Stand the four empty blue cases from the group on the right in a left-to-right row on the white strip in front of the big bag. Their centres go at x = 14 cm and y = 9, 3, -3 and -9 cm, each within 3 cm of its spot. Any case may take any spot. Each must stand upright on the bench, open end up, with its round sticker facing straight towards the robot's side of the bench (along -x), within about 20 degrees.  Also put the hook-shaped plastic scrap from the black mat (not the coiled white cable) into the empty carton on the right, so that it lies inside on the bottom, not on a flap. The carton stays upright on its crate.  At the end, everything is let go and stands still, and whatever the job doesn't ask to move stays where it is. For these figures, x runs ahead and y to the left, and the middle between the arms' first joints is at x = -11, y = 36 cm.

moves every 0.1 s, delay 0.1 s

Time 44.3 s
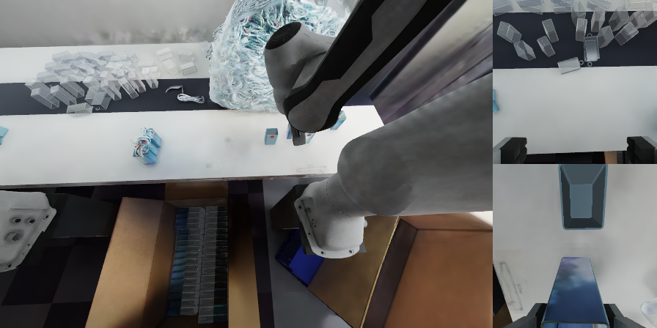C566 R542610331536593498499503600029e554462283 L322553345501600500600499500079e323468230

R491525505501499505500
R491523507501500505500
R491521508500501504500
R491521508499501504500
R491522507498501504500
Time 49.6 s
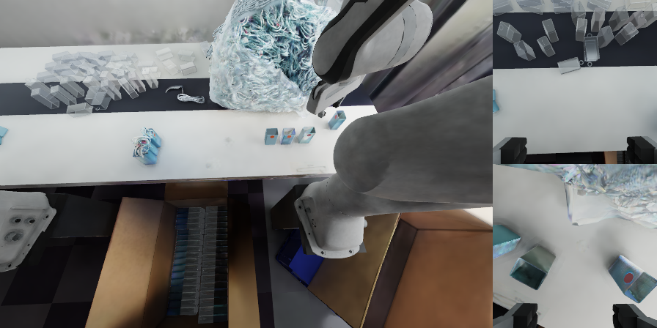C566 R569600342514597481584499555057e560461275 L322553345501600500600499500079e323468230

R534515525502529503500
R525514521501520502500
R523514520501519502500
R521513519501518502500
R521513519501518502500
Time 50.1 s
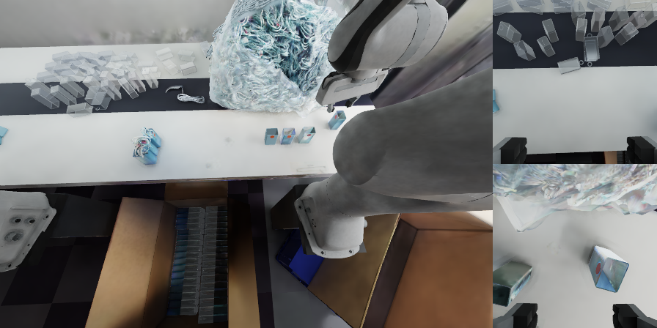C566 R579602346506598480596500529057e563462282 L322553345501600500600499500079e323468230

R518511516501513501500
R517511516501512501500
R515511515501511501500
R514511515501511501500
R515511514501510501500
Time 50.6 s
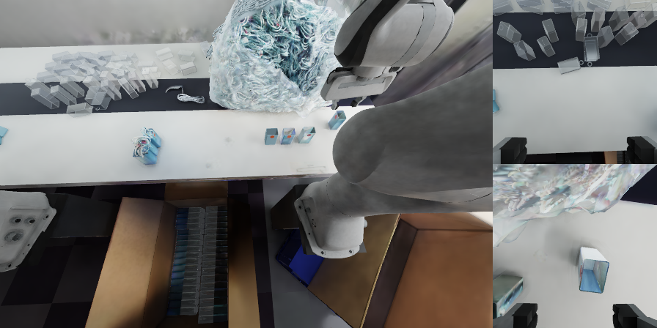C566 R584603349503598481599500514057e565463286 L322553345501600500600499500079e323468230

R515511514501510500500
R515511514501510500500
R514511514502509501500
R512511513501507501500
R510510511501505501500
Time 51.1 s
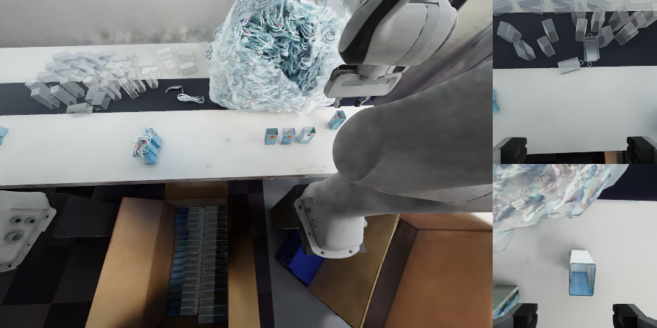C566 R587603350501598481600500505057e566463287 L322553345501600500600499500079e323468230

R508510510501503500500
R506509510
R506509510
R506509510
R505509508
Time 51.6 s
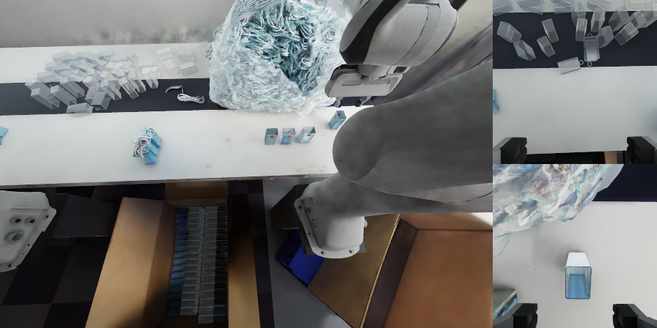C566 R588604351501598482600500503057e566463289 L322553345501600500600499500079e323468230

R504508506
R502505503
R500502502
hold
R498497499
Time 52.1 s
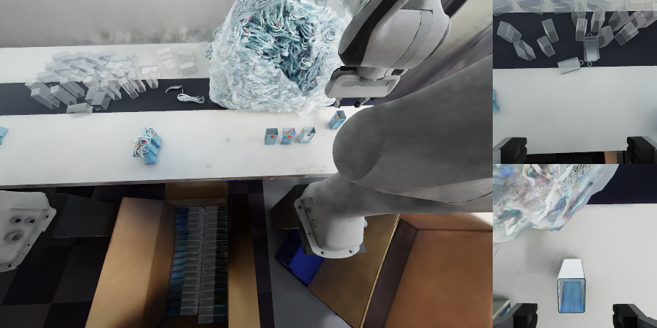C566 R590607353500598482600500501057e567465293 L322553345501600500600499500079e323468230

R498497499
R498497499
R498497499
R499497498
R499497498
R500497498
R500497498
R499497498
R499497498
R499497498
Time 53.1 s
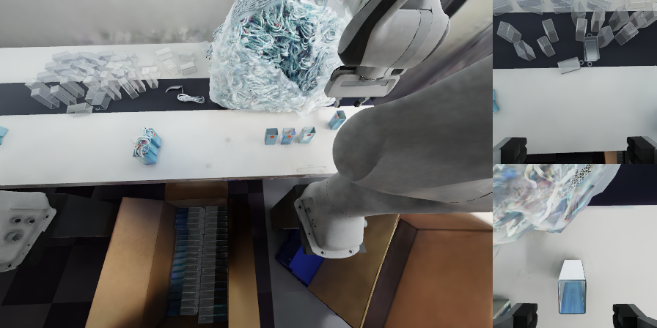C566 R589606353500598482600500501057e567465293 L322553345501600500600499500079e323468230

R499498497
R499499497
R499500497
R499500498
hold
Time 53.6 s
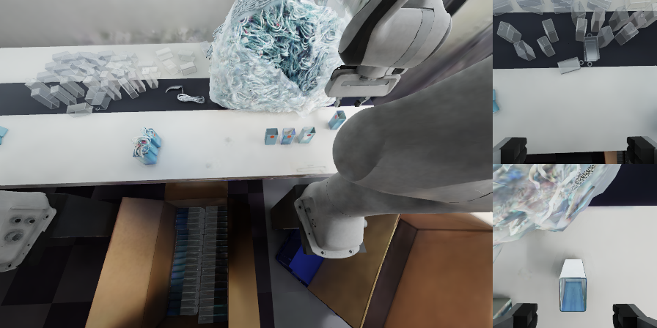C566 R589606353500598483600500501057e567464293 L322553345501600500600499500079e323468230

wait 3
R500513498
R500526495
R500535494
R501541495499501500500
R502540497
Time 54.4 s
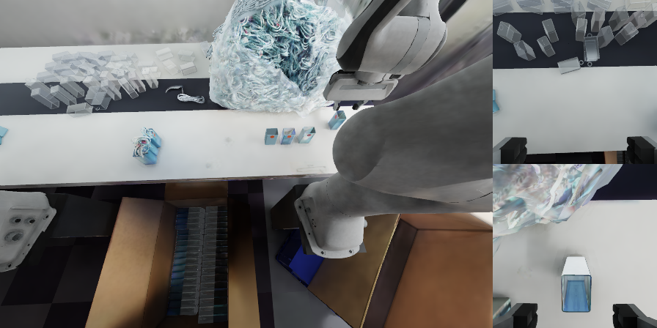C566 R588609351500599483600500501057e567465294 L322553345501600500600499500079e323468230

R503537499
R503531501
R502526503
R502520505
R502516506
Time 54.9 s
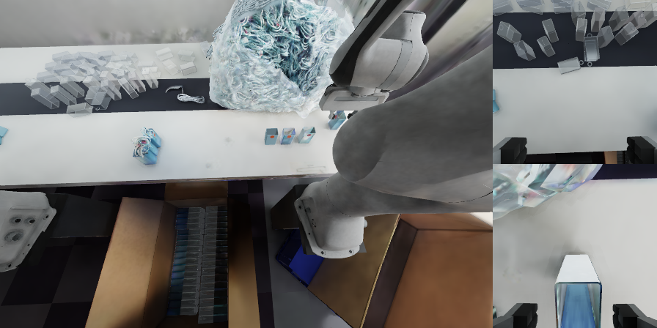C566 R588617348499598482600501500057e568468302 L322553345501600500600499500079e323468230

R502513507500499500495
R502512507500499500495
R502512506499499500495
R502510504499500500494
R502508502499500500495
